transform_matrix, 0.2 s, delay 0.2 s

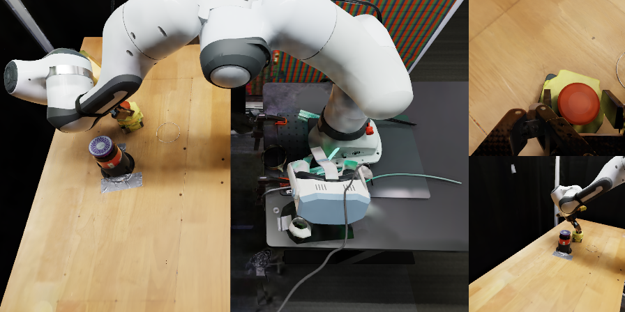R 655 -58 82, -35 -40 -85, -76 65 0, 56. Camera 266 491 865, 3 -45 -89, -100 -6 0
matrix: -0.548 -0.762 -0.346 0.655 -0.647 0.648 -0.401 -0.058 0.530 0.004 -0.848 0.082; gripper: 0.056

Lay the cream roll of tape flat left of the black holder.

matrix: -0.567 -0.746 -0.349 0.642 -0.632 0.666 -0.397 -0.056 0.528 -0.005 -0.849 0.126; gripper: 0.066
